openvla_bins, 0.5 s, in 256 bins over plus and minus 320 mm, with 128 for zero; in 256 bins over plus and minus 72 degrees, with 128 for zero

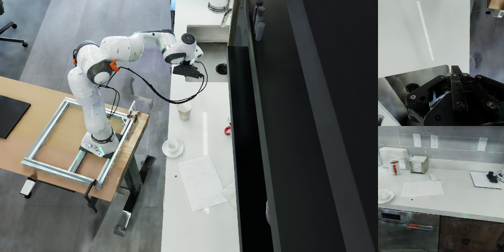R -18 -298 1846, -5 36 93, -98 -21 3, 2. Camera 1570, 0 -54 -84

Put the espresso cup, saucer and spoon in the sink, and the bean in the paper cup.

141 96 172 143 124 116 0
